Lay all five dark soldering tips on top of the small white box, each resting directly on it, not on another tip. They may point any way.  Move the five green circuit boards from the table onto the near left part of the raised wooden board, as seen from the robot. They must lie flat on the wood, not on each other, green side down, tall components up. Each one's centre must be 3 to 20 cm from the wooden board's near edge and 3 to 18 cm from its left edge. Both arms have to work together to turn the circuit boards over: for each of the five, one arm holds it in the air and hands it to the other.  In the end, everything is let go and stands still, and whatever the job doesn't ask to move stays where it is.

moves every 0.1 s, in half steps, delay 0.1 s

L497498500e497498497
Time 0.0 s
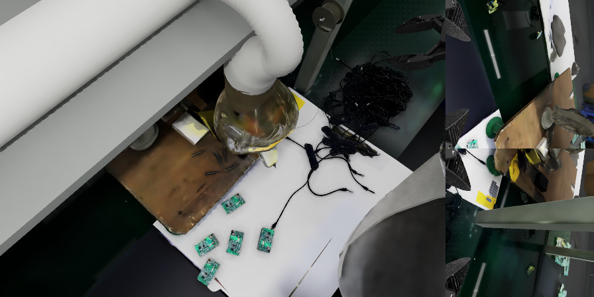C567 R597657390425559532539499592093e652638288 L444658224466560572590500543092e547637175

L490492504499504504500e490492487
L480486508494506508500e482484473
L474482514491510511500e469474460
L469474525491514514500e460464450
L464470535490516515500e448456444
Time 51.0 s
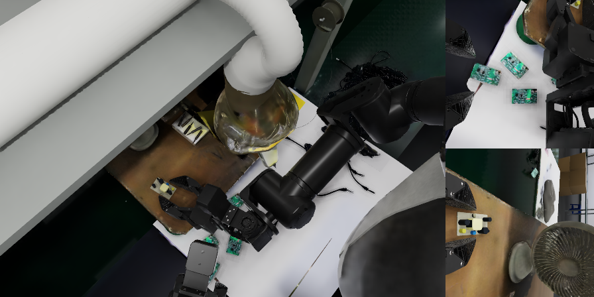C567 R461690307421540546551500586043e577638330 L487691255509594533597500474048e476583168

R506486497
R511470495499498501500
R536454488484492515500 L514504517
R561450482474488525500e587514549 L528508534
R585462476467484529500e613518544 L549514559
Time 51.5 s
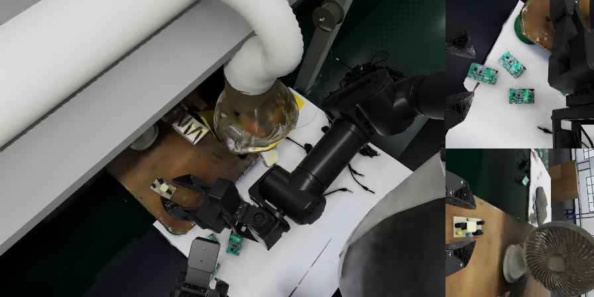C567 R467680304415535538545514588043e585638335 L490692259509594533597500475048e473585174

R590466472460482533500 L561520572
R594474473460480533500 L567528577
R595480472461480532500 L567534575
R592484472463482531500 L550538557
R588484473463482531500 L535542539
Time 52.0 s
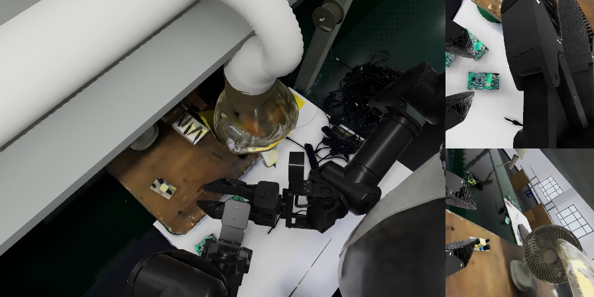C567 R489669296401512512516557580043e610641341 L504698277509594533597500475048e462592196

R582488476466484528505 L517528514
R577492478469486525505 L510512499
R567492480471486522500 L504504496
R561494482476488521500 L504502496
R555492482479488518500 L504502496
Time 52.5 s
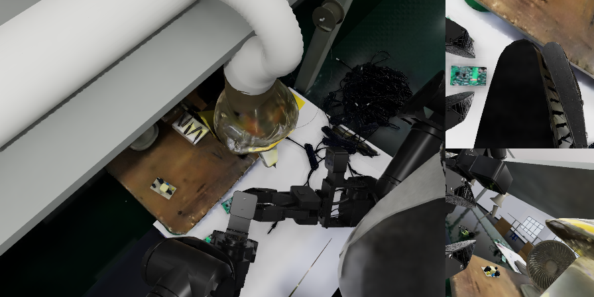C567 R506663291401486498488578561048e622641339 L505702279509594533597500474048e460595203

R551494481479488515500 L504502496
R547492485480490517500 L503502497
R544492485481492515500
R543492486481492515500
R543490486481490515500
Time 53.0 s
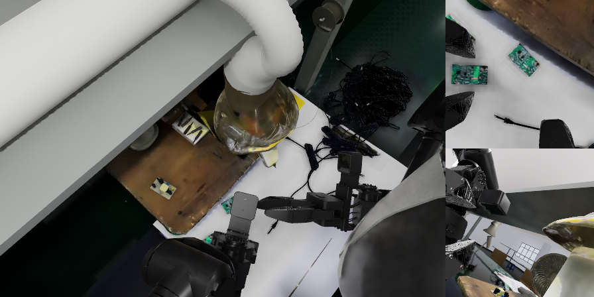C567 R518659287405469493469584544048e627642336 L506702279509594533597500474048e460595203

R540490489483492514500
R537490492483492514500e529500483
R530492493486494511500e526500486
R524496499489498505500
R513498499494498503500
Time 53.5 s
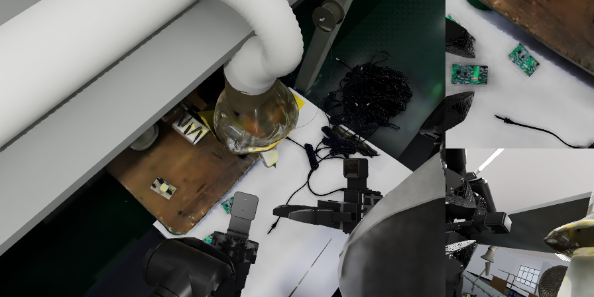C567 R526656284410456492456585529048e631642333 L506702279509594533597500474048e460595203

R504502501
R500504503
R501504501
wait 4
L501516504
L503534509501502501500
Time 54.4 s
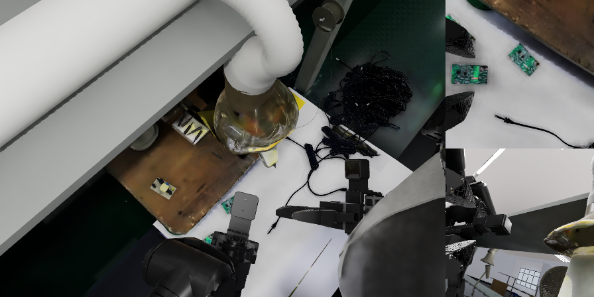C567 R527656284411456492456585529048e632642333 L506702279509594533597500474048e461595203

L500538506
L501534501
L499524504
L500518503
L497510503500500500460
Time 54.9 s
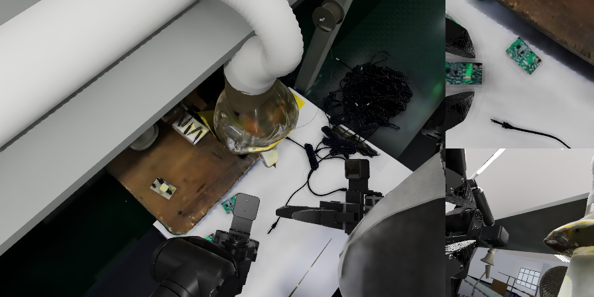C567 R527656284411456492456585529048e632642333 L507710281509594534596500473048e461599207

L497506500499500501460
L496504499499500501461
L496504499500500500467
L496502499500500500467
L496502499500500500467
